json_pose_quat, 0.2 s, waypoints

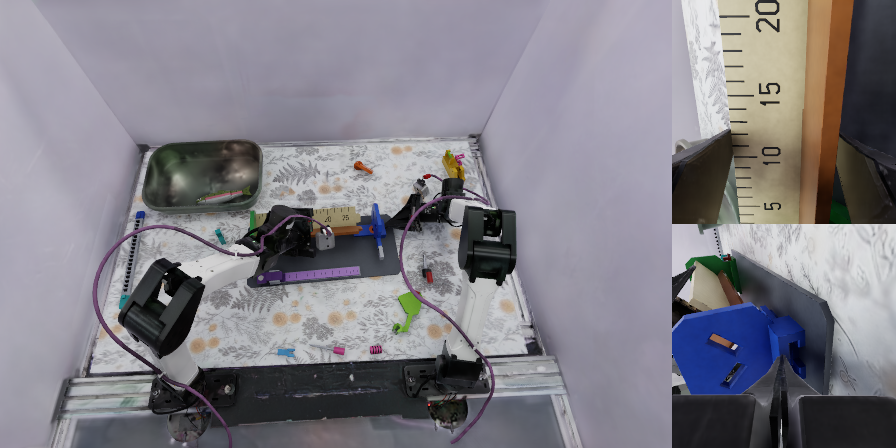R 429 -213 35, 27 89 -37, -4 -37 -93, 0. L 410 51 71, 61 -47 -63, -73 -4 -68, 80. Camera -81 -27 966, 48 -3 -88, -4 -100 1
{"right": {"position": [0.429, -0.213, 0.035], "rotation": [0.552, -0.822, 0.096, -0.102], "gripper": 0.000}, "left": {"position": [0.410, 0.051, 0.071], "rotation": [0.088, -0.586, 0.688, -0.419], "gripper": 0.080}}

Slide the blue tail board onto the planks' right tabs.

{"right": {"position": [0.424, -0.193, 0.034], "rotation": [0.547, -0.826, 0.097, -0.100]}, "left": {"rotation": [0.089, -0.586, 0.688, -0.418], "gripper": 0.039}}
